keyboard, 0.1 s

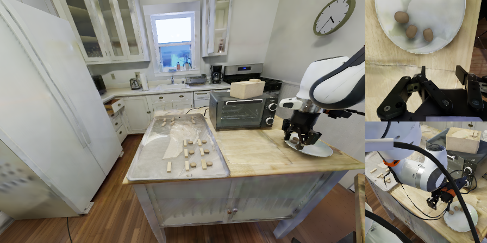R 488 367 414, 2 100 -3, 4 -3 -100, 63. Camera 428, -3 47 88, 100 7 0

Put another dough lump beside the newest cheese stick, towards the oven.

> d6 w1
